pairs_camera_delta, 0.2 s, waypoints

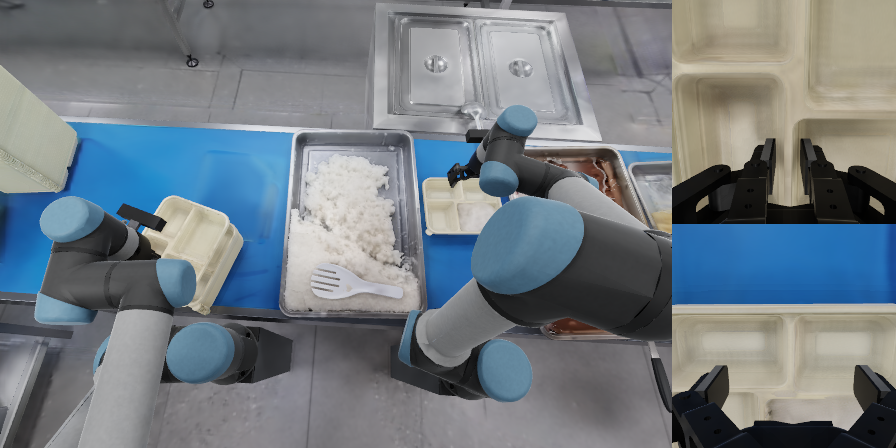R 390 -118 979, -1 37 93, 100 0 1, 85. L -422 97 787, -1 37 93, 93 33 -12, 17. Camera 944, 1 -37 -93

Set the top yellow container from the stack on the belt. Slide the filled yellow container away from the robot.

R: position x=-2 y=-3 z=-3 rotation rx=-0.1 ry=+0.0 rz=-0.1 grip=-1 | L: position x=+0 y=+0 z=+0 rotation rx=+0.1 ry=+0.0 rz=+0.0 grip=-17
